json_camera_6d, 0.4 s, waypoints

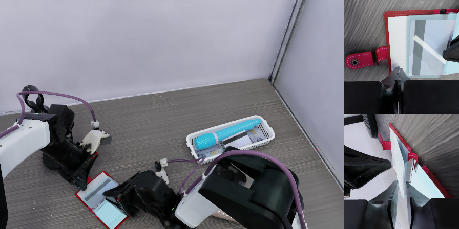R -169 219 776, -70 -11 70, 34 81 47, 10. L -244 195 795, 36 58 73, 72 32 -61, 0. Camera 741, 1 -68 -73
{"right": {"position": [-0.169, 0.219, 0.776], "rotation": [0.623, -0.571, 0.534, 0.343, 0.813, 0.471], "gripper": 0.010}, "left": {"position": [-0.244, 0.195, 0.795], "rotation": [0.591, -0.748, 0.302, 0.723, 0.325, -0.610], "gripper": 0.000}}

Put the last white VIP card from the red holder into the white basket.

{"right": {"position": [-0.169, 0.220, 0.775], "rotation": [0.623, -0.572, 0.533, 0.343, 0.812, 0.471], "gripper": 0.002}, "left": {"position": [-0.246, 0.216, 0.804], "rotation": [0.591, -0.730, 0.343, 0.724, 0.294, -0.624], "gripper": 0.000}}
